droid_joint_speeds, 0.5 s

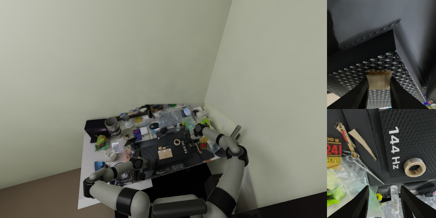R joints -85 39 -94 -76 -45 -43 -32, 468 -182 190, 18 0 -98, -1 100 0, 39. L joints -58 55 -89 -106 -88 -25 -30, 369 161 66, 34 -10 -94, 31 95 0, 26. Camera -48 43 1222, 64 -4 -77, -8 -100 -2

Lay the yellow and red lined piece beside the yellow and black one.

[0.00, 0.00, 0.00, 0.00, 0.00, 0.00, 0.00, 0.55, -0.10, 0.06, 0.01, -0.11, 0.09, -0.07, -0.03, 0.76]
